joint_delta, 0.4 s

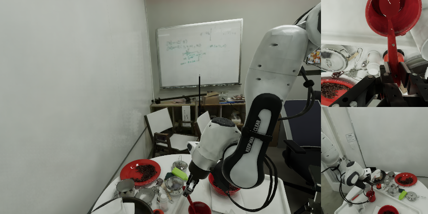R joints 8 44 0 -123 -1 189 2, 626 86 162, 39 6 -92, -14 99 0, 17. Camera 403 565 661, 54 -80 -25, -84 -54 -7

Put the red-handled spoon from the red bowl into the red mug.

R497508501499499525499483
